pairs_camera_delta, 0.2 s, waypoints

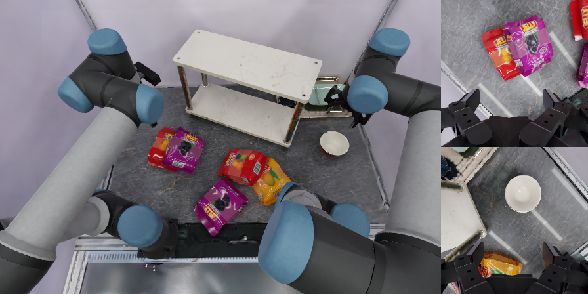R 392 -96 792, 5 48 88, 70 61 -37, 77. L -251 -98 804, 4 49 87, 76 55 -35, 85. Camera 947, -5 -50 -86

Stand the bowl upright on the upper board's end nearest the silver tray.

R: position x=+38 y=+37 z=+40 rotation rx=+3.3 ry=+2.1 rz=+7.4 grip=-29 | L: position x=+0 y=+0 z=+0
